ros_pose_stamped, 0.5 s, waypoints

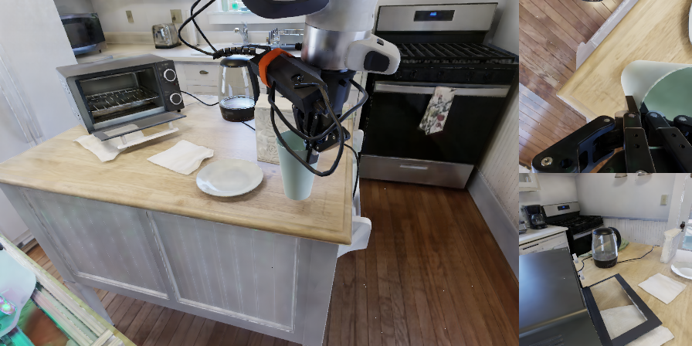R 436 -401 154, 6 12 -99, 52 85 13, 4. Camera 15 -555 408, 71 45 -55, 52 -85 -3
pose: {position: {x: 0.4357, y: -0.4014, z: 0.1536}, orientation: {x: 0.270, y: 0.960, z: 0.065, w: 0.015}}
gripper: {position: 0.0037}

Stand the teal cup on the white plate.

pose: {position: {x: 0.4469, y: -0.2515, z: 0.1529}, orientation: {x: 0.271, y: 0.960, z: 0.064, w: 0.014}}
gripper: {position: 0.0003}
